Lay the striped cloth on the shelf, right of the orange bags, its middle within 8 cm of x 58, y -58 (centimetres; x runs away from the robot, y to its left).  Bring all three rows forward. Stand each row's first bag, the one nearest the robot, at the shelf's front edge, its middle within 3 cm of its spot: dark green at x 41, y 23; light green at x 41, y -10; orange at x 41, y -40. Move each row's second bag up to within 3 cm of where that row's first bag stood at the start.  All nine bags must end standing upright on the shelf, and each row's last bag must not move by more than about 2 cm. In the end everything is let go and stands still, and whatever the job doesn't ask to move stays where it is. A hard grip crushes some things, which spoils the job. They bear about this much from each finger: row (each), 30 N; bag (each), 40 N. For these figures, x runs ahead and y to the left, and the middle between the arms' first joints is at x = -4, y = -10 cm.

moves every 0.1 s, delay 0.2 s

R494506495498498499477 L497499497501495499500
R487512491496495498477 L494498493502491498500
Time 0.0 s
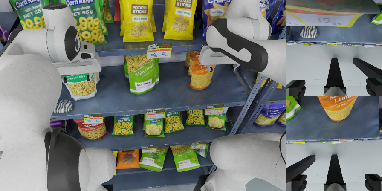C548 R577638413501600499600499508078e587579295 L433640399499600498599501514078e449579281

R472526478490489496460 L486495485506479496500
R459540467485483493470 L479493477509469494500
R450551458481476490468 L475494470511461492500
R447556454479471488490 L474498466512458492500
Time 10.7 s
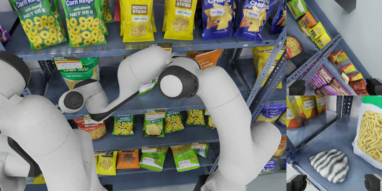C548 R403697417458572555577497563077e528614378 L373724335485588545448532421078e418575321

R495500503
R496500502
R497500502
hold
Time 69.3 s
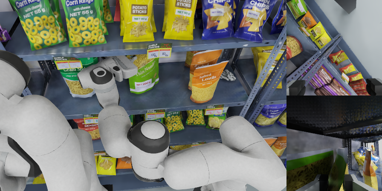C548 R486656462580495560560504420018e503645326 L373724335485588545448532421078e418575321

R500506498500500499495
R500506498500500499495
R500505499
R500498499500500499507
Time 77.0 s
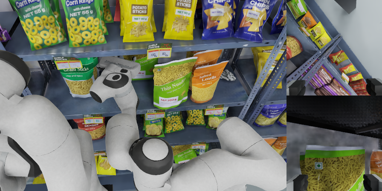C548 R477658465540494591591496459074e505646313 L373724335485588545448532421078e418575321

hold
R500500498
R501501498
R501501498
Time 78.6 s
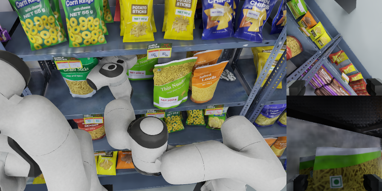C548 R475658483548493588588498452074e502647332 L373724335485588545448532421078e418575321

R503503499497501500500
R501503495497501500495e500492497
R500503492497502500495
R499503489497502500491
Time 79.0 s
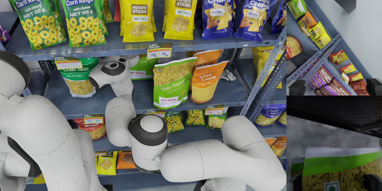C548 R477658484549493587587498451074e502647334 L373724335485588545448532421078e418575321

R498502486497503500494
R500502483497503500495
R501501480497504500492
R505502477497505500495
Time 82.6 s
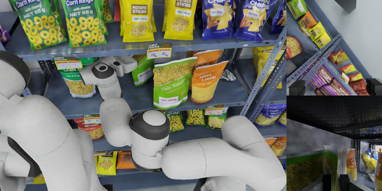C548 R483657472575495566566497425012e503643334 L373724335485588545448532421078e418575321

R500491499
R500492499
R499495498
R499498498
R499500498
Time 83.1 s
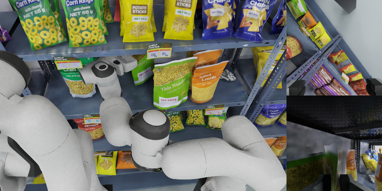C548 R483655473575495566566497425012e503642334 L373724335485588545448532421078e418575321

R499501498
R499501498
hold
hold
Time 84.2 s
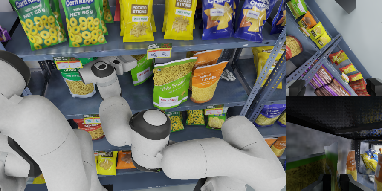C548 R483655472575495567566497425012e503642334 L373724335485588545448532421078e418575321

R516493478506512504500
R519496474507516505500
R518502476506515505500
R515507481504513505500
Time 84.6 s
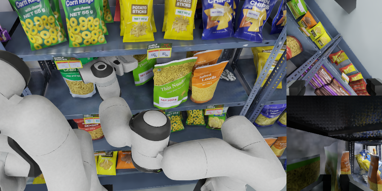C548 R487653468580493559559499420012e503642333 L373724335485588545448532421078e418575321

R507515489503508506500
R502521493502504505500
R496524496502502505500
R493525497502501505500
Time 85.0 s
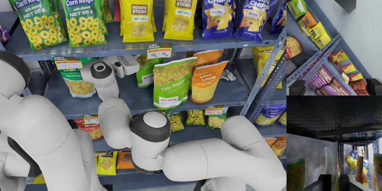C548 R492652463587492549549502413012e503642332 L373724335485588545448532421078e418575321

R493520497502501504500
R493516498502501504500
R494511499503501504514
R495509500503501504507
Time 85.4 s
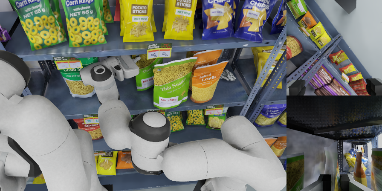C548 R491657462587493549549502413012e503642332 L373724335485588545448532421078e418575321

R496508500503501503519
R496508500502501503512
R497508501502501503516
R497506502502501502506
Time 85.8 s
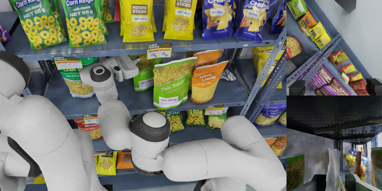C548 R491657461587494549549503413031e503643332 L373724335485588545448532421078e418575321

R499504503501501501505
R500502504
R501500504
R501499503
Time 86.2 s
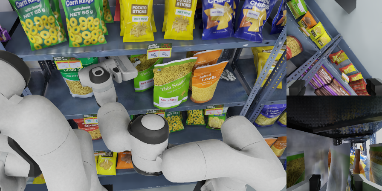C548 R490659461588494548548505412040e503645332 L373724335485588545448532421078e418575321

R501498501
R500498499
R500499498
R500500498
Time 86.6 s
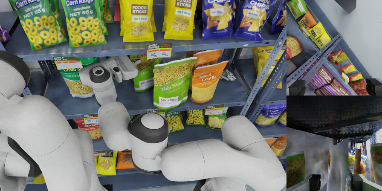C548 R490659462588494547548506412040e502646334 L373724335485588545448532421078e418575321

hold
R494500495498500500505
R489500493496500499505
R478498487495497497510
R470498484494495495508
R470496481497487492506
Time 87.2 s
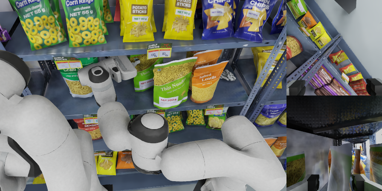C548 R488658461588494547548505412045e502646333 L373724335485588545448532421078e418575321

R474494479500481489500
R488497474502475489500e505491433
R504501467503472489500e510491418
R525510454501474494500
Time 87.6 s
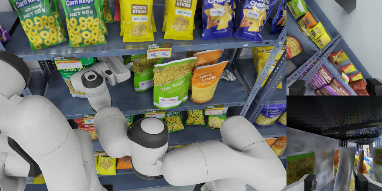C548 R478658457581492558558501419051e503646327 L373724335485588545448532421078e418575321

R541517443497477498500
R558521435494483503500
R568524432491488508500e543477407
R578525434488494512500e548472418
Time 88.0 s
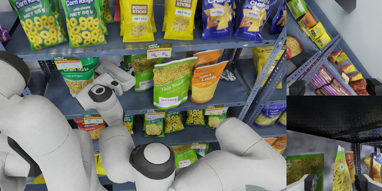C548 R481660446564487575576500435051e507645305 L373724335485588545448532421078e418575321

R583526437487498517500
R587526442485502520500
R588529446483505522500e554454451
R588536449480508526500e553445464 L501495507498502500500
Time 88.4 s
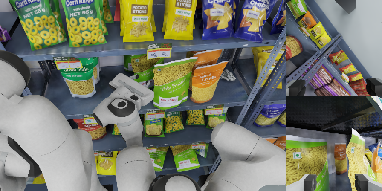C548 R501665428562500579579505438051e520640283 L373724335485588545448532421078e418575321

R587541452477510527500 L502489514495503501500
R582546455474512528500 L504475529489504503500
R579552457470513529500e546424503 L505462541482505506500
R572558459466514530500e539419519 L506448548479500512500
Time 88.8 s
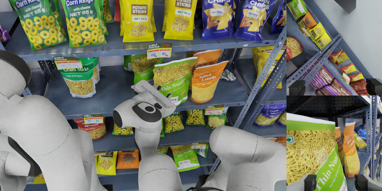C548 R525672414567527569568514428051e534628272 L373724337486589544447531421078e419575322

R566560461465514530500 L508438549478495518500
R558557464464515529500 L510441537483490521500
R552555466463515529500 L511447524487488521500
R546550468463514530500e520428568 L508458511492487518500
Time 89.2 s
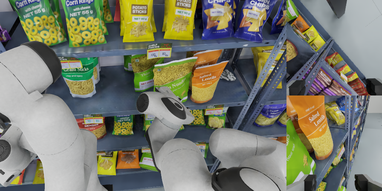C548 R546684404564563543551507414051e543610275 L374714351480595525445510417078e431572329

R542546470463514530500e516436575 L502466506494487516500
R539538475464513531500 L499469504496484517500
R537530478466512532500 L498469504497481519500
R532522482471510537500e526457577 L503466509498478524500
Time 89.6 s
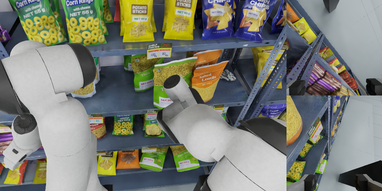C548 R560695397546588506537487408051e548591291 L378704358464593512454494412078e447572334

R528517485475508540500e532463574 L508462514499476529500
R523510490481506542500 L515463527502478535500
R520504494486504542500 L519464538504480539500
R513502497491503535500 L521467552507487541500
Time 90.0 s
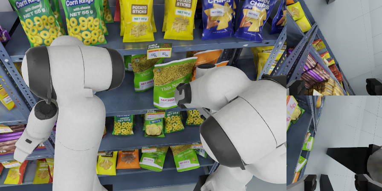C548 R572699393512596475534473410051e553579311 L382697363449586502475487404078e464577343

R508503499494502527500 L521470563508494541500
R501505498496500516500 L520471572510502539500
R497507497497498509500e509496518 L521471577511508537500
R495507495497497504500 L526468577511513534500
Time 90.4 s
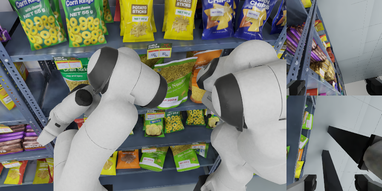C548 R578698394478592467538477410051e561574323 L392691381426567499489487401078e490594351

R496507494498497502500 L532465576511517531500e559583484
R497507494498497501500 L541462573511519529500e551576476
R498507494498498501500 L546459570511521528500
R499506494 L553456564511521527500
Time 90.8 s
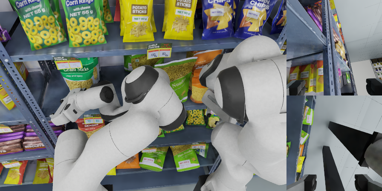C548 R577698394474590466539478411051e563573326 L399684405412545516478492403078e508614351

R500505495 L558454559511522526500
R500504496 L564451553512522525500
R500503497 L568449549512522525500
R500502498 L569450545512522524500
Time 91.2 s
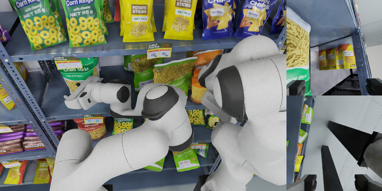C548 R577699393474590464541477412051e563573327 L415675425412526539458493409078e518628343

R501501499 L568452542512521523500
L555460533511517519500
L542468526510513516500
L524478516508509512500
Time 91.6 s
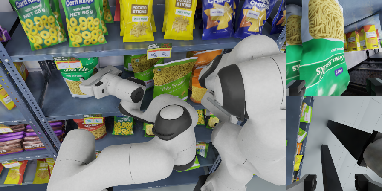C548 R577699393473589463541476412051e563573328 L434663439419509558441490420078e523639334

L513485509506505509500
L506488504505503507500
L505490502505502506500
L505490501505502505500
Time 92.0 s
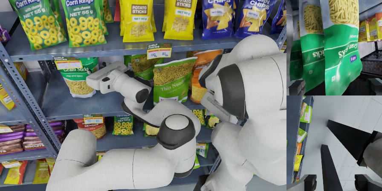C548 R577699393473589463541476412051e563573328 L441659444424501565436489424078e525646332

L505490501505502505500
L505492500504502505500
L504495499503501504500
L503498499502501503500
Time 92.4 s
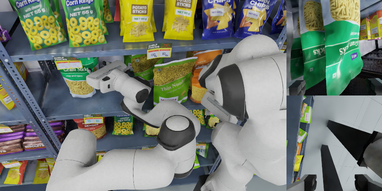C548 R577700393473589464541476412051e563573328 L442657445424499565435489425078e525647332

L501499498
hold
L499500498
L498501498
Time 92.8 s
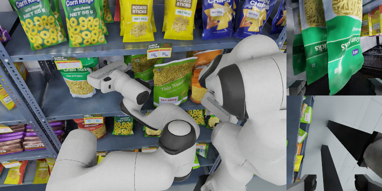C548 R577700393473589464540476412051e563573328 L443656445425494566435488425078e525652331

L498501498
L498501498
L498501499
hold
hold
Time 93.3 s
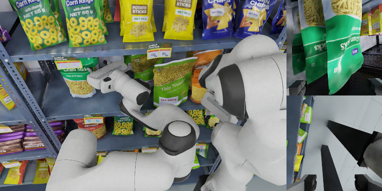C548 R577700393473589464540476412051e563573328 L443656445425493566435488425078e525652331

hold
hold
L496501503499499498500
L491501507499497499500
L481500514499496499500
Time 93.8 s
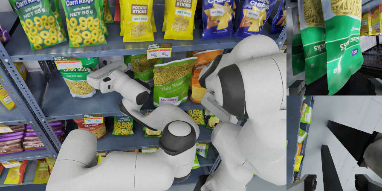C548 R577700393473589464540476412051e563573328 L442656445425494566435488425078e525652331

L472500521500495499500
L467500527500495500500
L467500530501496500500
L471500530501498501496
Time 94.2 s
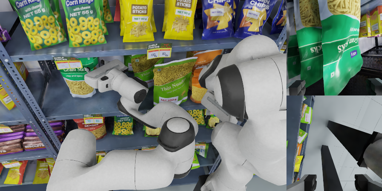C548 R577699393473590464540476412051e563573327 L438657446424496565436488424078e524651334

L475499529
L482499524502500503494
L487499520503500504500
L494499515503500504495
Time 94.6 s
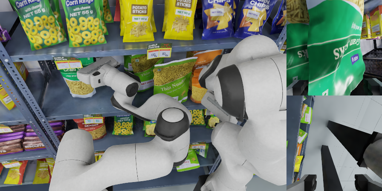C548 R577699393474590464540476412051e563573327 L428657452422499562438489422071e522651343

L498500511503500505496
L500500507502499505490
L501499504502498505490e497509508
L501499499502496505490
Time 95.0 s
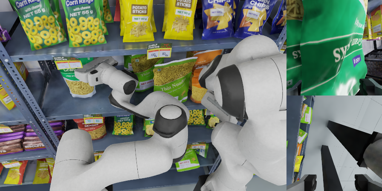C548 R577699393474590464540476412051e563573327 L426657454422499562438489422057e521651346

L501501495502495504495
L499503492502494503494
L499503490501493502490
L498503493501493501490
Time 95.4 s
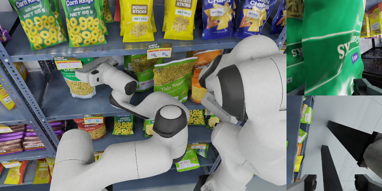C548 R577699393474590464540476412051e563573327 L427656453420496560440488421042e521651346

L496503496500494500495
L495503500500495499495
L493503503500495500500
L494503504499496500495
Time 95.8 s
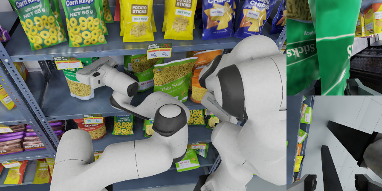C548 R577699393474590464540476412051e563573327 L427656450418495557444489418027e521649346

L495503505499496501495
L496503506499497501490
L497503507499497501490
L498504507499498501490
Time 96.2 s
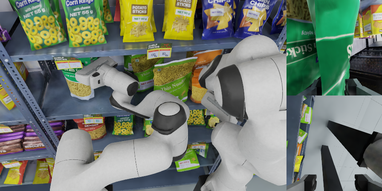C548 R577699393474590464540476412051e563573327 L426656449417495555445490417023e521648346

L498504507499498501490
L498504507499498501495
L497504506499499500495
L497497505499499499495
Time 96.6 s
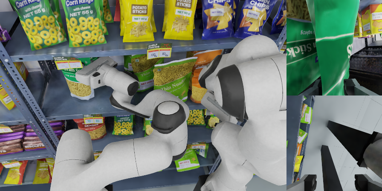C548 R577699393474590464540476412051e563573327 L426656449416494554447489416020e520648347

L498491503499500499505
L499491502
L500492501
L501493501
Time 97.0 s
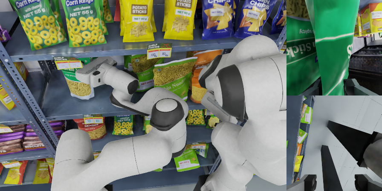C548 R577699393474590464540476412051e563573327 L425655450415494553448488416019e520646349

L502493501
L502493501
L502493501
L502494500
